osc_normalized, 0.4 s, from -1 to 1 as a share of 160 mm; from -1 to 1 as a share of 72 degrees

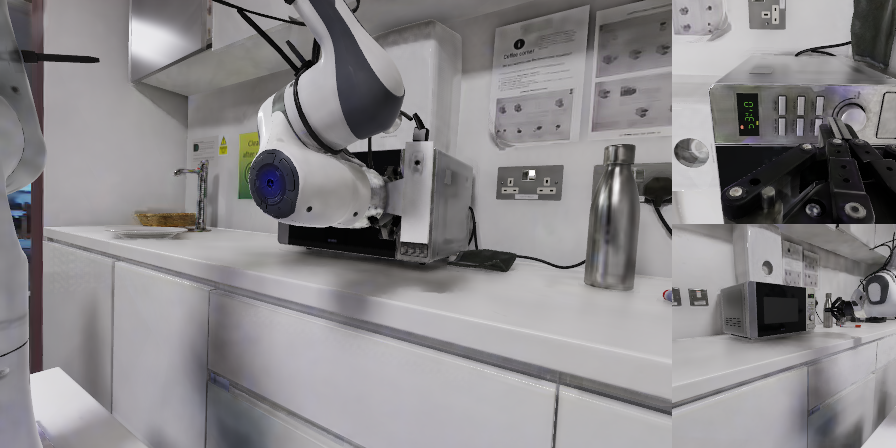R 548 -186 131, 100 1 -3, -3 0 -100, 0. Camera -36 -454 120, 80 59 -4, 59 -80 4

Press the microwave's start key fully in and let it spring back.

[-0.001, 0.003, -0.001, 0.000, -0.002, -0.002, 1.00]
